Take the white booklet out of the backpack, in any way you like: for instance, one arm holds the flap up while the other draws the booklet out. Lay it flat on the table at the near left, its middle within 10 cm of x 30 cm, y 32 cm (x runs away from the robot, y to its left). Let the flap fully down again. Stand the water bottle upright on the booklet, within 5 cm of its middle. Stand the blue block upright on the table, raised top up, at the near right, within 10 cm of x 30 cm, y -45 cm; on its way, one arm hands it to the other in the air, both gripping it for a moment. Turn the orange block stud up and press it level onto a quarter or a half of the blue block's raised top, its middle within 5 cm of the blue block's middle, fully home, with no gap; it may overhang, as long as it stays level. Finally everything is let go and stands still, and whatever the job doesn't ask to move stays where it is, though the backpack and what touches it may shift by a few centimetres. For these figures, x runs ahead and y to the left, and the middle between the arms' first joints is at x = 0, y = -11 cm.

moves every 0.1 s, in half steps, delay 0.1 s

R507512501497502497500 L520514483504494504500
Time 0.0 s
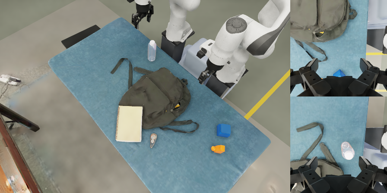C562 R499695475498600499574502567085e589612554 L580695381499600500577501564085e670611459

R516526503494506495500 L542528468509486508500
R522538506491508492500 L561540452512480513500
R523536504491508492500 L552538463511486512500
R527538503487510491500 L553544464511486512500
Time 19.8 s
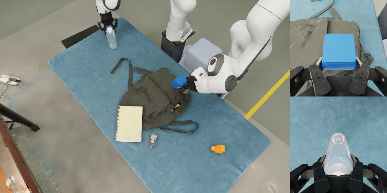C562 R441738505506598481594501534047e533608525 L556730392456579544572501570060e646604429

R507504501
R503502500500500500523
R500500500500500500523
R500500500500500500538
R499498499500500500531
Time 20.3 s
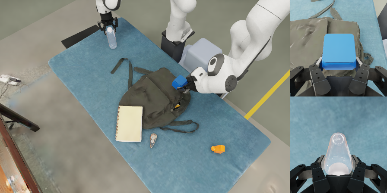C562 R441739505507598481594500534061e533608525 L556730392456579544572501570060e646604429

R494494498499500501518
R491490498
R491488498
R491488498
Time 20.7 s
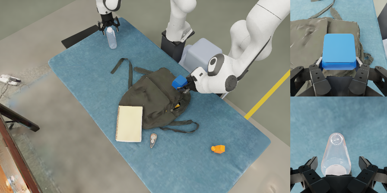C562 R442740505507598481594499534085e533608524 L556730392456579544572501570060e646604429

R491488498
R491488498
R493488499
R496490499
R499492499
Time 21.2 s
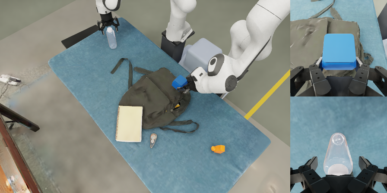C562 R441739505506598481594501534085e533608525 L556730392456579544572501570060e646604429

R499448510
R498402520
R509362516
R523340513
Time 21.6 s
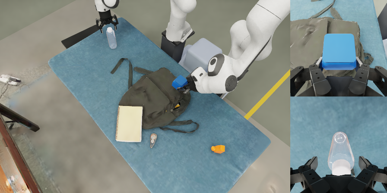C562 R439730505506597478594502534085e538607526 L556730392456579544572501570060e646604429

R549370493504498498500
R569412473505498497500
R584452460505496494500
R573486469508496494500
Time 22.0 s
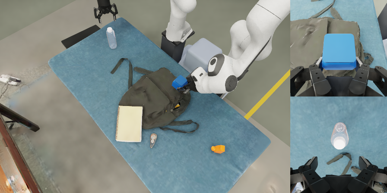C562 R443712501505597475593504535085e548604530 L556730392456579544572501570060e646604429

R576500466507496493500
R577500464505496494500
R584496457502496494500
R572492465
